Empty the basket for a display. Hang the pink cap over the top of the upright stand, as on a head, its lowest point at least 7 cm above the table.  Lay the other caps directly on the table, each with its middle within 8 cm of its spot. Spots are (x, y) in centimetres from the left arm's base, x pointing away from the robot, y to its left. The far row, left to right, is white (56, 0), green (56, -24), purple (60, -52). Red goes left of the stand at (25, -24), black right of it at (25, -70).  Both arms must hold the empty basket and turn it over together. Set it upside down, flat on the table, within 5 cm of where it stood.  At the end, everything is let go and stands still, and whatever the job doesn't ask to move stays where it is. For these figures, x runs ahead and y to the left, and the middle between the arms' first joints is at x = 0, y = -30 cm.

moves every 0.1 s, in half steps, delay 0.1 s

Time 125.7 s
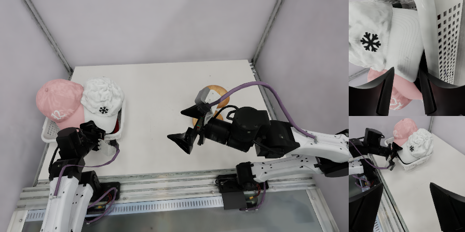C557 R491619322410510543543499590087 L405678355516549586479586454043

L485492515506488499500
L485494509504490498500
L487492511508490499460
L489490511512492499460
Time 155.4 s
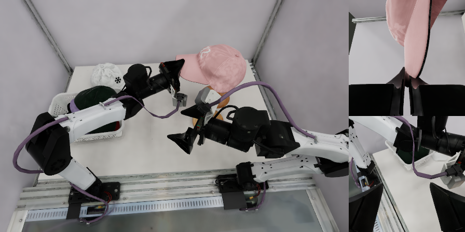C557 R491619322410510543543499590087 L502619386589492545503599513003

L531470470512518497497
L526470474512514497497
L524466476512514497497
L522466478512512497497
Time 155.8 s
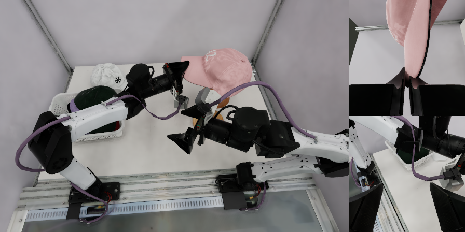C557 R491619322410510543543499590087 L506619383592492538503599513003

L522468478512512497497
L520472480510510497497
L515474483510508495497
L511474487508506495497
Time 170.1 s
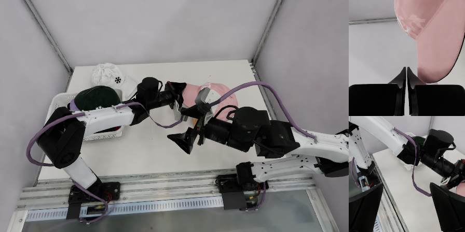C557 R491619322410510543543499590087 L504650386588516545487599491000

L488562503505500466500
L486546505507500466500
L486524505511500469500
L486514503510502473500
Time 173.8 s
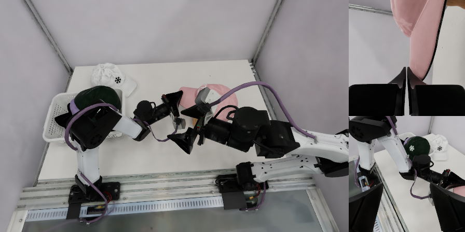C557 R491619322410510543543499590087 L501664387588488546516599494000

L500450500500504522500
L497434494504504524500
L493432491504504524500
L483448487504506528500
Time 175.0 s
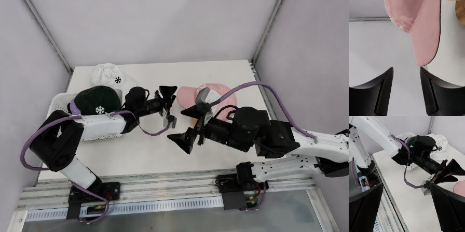C557 R491619322410510543543499590087 L494657383590515542489599489047

L485476485508504503500
L483480485506504503500
L487484485506504503500
L491484487506504503500
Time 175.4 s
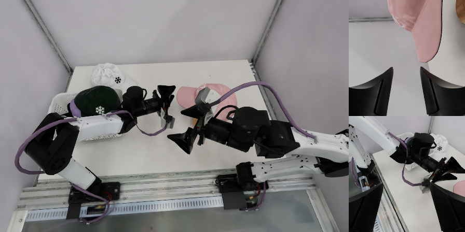C557 R491619322410510543543499590087 L492656382590514542489599490047

L497484488506504503500
L497484490506502503500
L497484490506502503500
L497484490506502503500
L497484490506502503500
L497482490506502503500
L497482490506502503500
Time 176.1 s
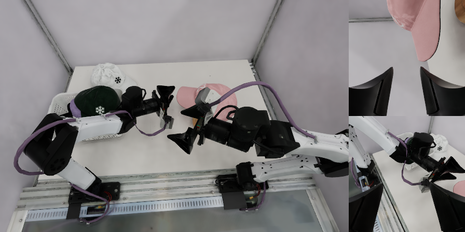C557 R491619322410510543543499590087 L492656382590515541488599490047

L497484492
L499490494
L501494494
L501492494
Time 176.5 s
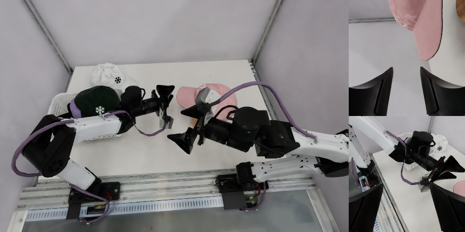C557 R491619322410510543543499590087 L491655381590515541488599491047

L501492494
L501492494
L501492494
L501492494
L500492496
L500492496
L500492496
L500490496
L500490496
L500492496
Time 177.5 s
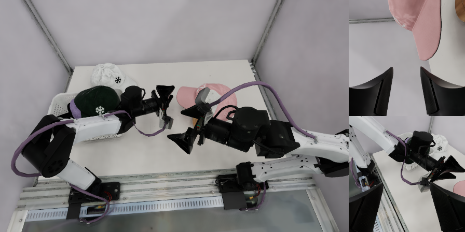C557 R491619322410510543543499590087 L491655381590515541487599491047

L500492496
L500492496
L500492496
L473482492490500495493
L445472485479496490493
L431468482473496486495
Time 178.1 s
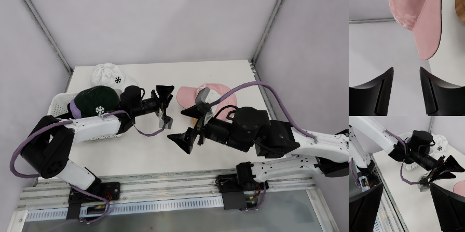C557 R491619322410510543543499590087 L490654381590515541488599490043

L429478480465490481500
L438502479456488478500
L442530479446486477500
L439534483444484477500
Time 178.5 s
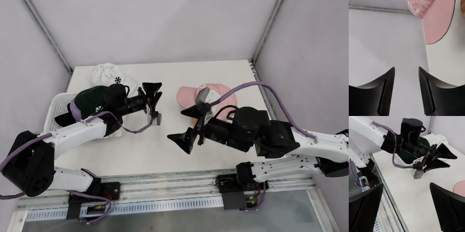C557 R491619322410510543543499590087 L477649378588512546499597476041

L439530487444480475500
L439528487444480473500
L438532493444478475500
L436536497442478477500
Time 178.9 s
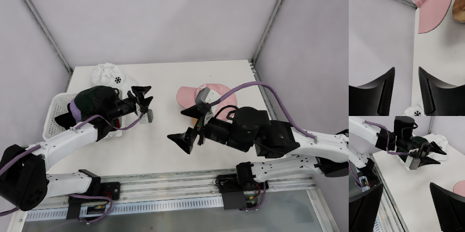C557 R491619322410510543543499590087 L468651377584512552512590459041

L433540504442478479500
L431542506439478481500
L427542508439478485500
L427534508439478485500
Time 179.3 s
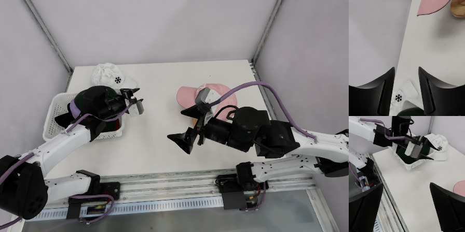C557 R491619322410510543543499590087 L456655378578519560526577441041

L429518508443478485500
L431504506447480483500
L432506498447480481500
L432510492446480479500
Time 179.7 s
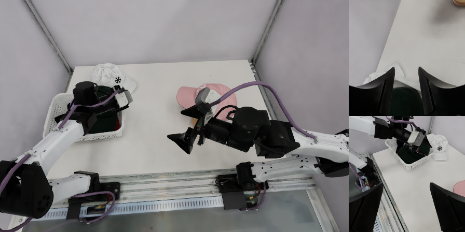C557 R491619322410510543543499590087 L443658380570530564540559430041

L437512485444480477500
L439510481444480475500
L444504473446480473500
L446502469446480471500
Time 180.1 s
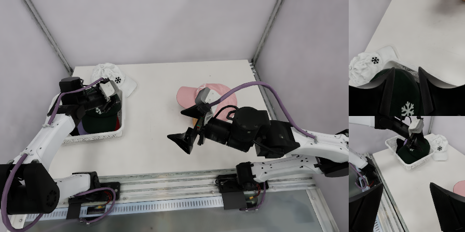C557 R491619322410510543543499590087 L430659380564539566554539425041

L451498464449478468500
L453494462449478466500
L460490456451478464500
L464484455453478462500
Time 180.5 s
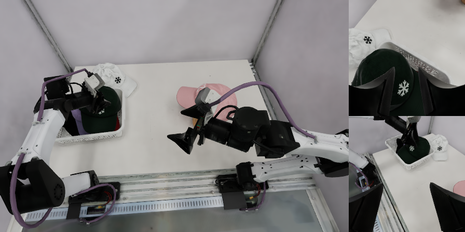C557 R491619322410510543543499590087 L420659376559545567568517428041

L468478453455478460500
L472476451455478458500
L476470452458476456500
L480468450460476454500
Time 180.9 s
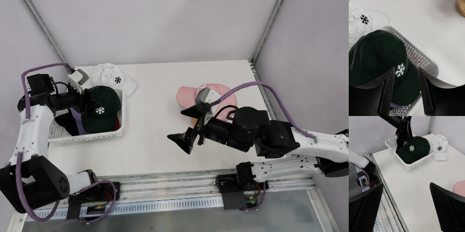C557 R491619322410510543543499590087 L411656370556549567579494439041

L482470450460476454500
L484470452462476453500
L481480458460476452500
L481486460460474452500
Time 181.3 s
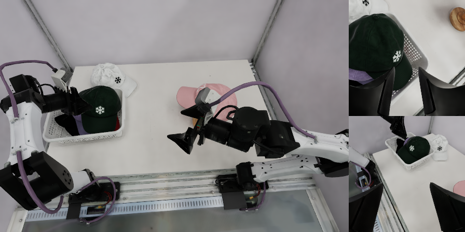C557 R491619322410510543543499590087 L405653363553551567585469456041

L475498466460474454500
L472506472462474457500
L466522475460476456500
L464532479459476458500
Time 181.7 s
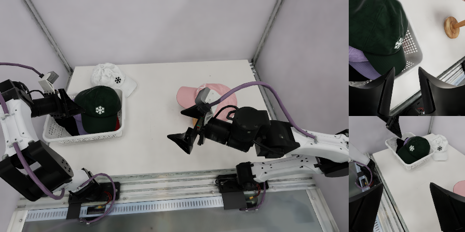C557 R491619322410510543543499590087 L398656359552555566583449477041

L460544478459478460500
L460548477461480463500
L471532482470486473500
L478532480474488476500
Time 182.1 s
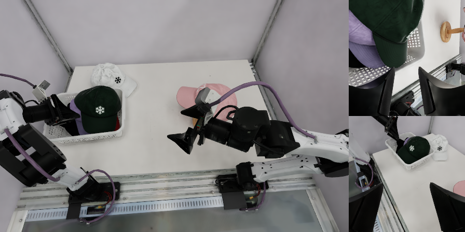C557 R491619322410510543543499590087 L390664356554558561574433498041

L481530482476492480500
L480534480476492480500
L484532481477494482500
L493528487483496489500
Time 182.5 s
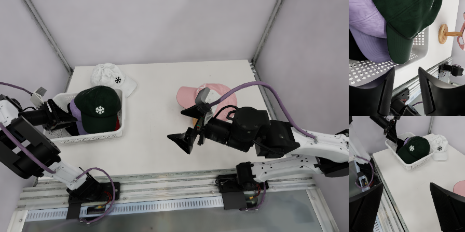C557 R491619322410510543543499590087 L387669355555559559569428507041

L503522490489500493500
L506524495493500493500
L508528495493500493500
L510528497493500493500
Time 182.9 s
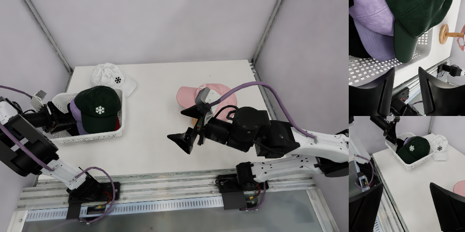C557 R491619322410510543543499590087 L386671354555560558568428510041

L508526499493500493500
L508526499493500493500
L508520499493500491500
L510516497491500491500
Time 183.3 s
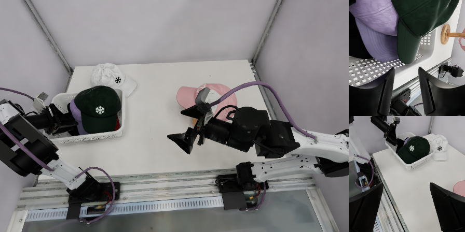C557 R491619322410510543543499590087 L386674354555560559569428510041

L510512497491500491500
L510510497491500491500
L510510495491502491500
L510510495491502491500
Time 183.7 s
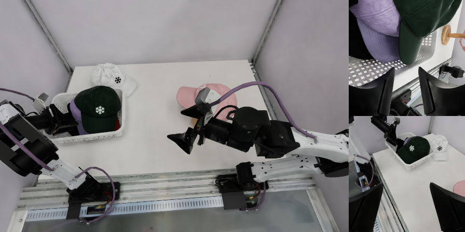C557 R491619322410510543543499590087 L386675354554560559569428510041

L511510493491502491500
L510508495491500491500
L510508495493500491500
L510508495493502491500
L510508495493502491500
L512508495491502491500
L510508495493502491500
L510508495493502491500
L510508495493500491500
L510508495493502491500
L512508495493502491500
L512506495493502491500
L512506495493502491500
L510506495493502491500
L510506495493502491500
L510506495493502491500
L510506497493502491500
L510508497493502491500
L510506497493502491500
L508504495495500494500
L508502495495500494500
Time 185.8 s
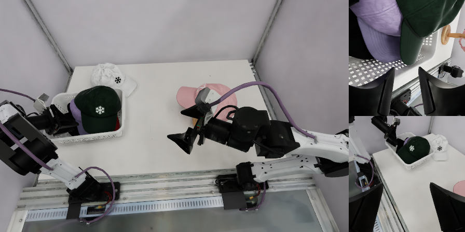C557 R491619322410510543543499590087 L386676354555560558568427511041

L508502495495500494500
L516512503492502495500
L523524512492504495500
L531532519490504495500
L532536523490502497500
L528532524492500497500
L526530524494498497500
